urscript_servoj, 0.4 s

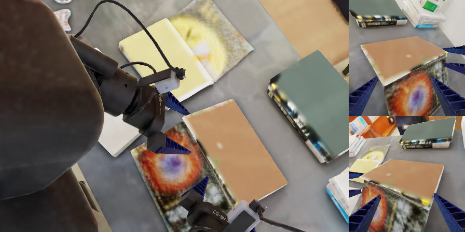R joints 25 -23 5 -132 -52 48 -108, 298 -138 104, 66 52 -54, 41 -85 -33, 103. L joints 12 27 -29 -129 29 42 80, 294 18 98, 57 -62 -53, -47 -78 41, 103. Camera 142 -196 975, 16 28 -95, 87 -50 0
servoj([0.4305, -0.4014, 0.0925, -2.3047, -0.8988, 0.8394, -1.8776]) # right
rq_move(0) # right
servoj([0.2059, 0.4664, -0.4989, -2.2432, 0.5001, 0.7363, 1.4045]) # left
rq_move(0) # left

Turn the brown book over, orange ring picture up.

servoj([0.5314, -0.4737, 0.1064, -2.3577, -1.1195, 0.5542, -2.1717]) # right
servoj([0.2122, 0.5761, -0.5103, -2.3265, 0.5694, 0.5290, 1.5087]) # left
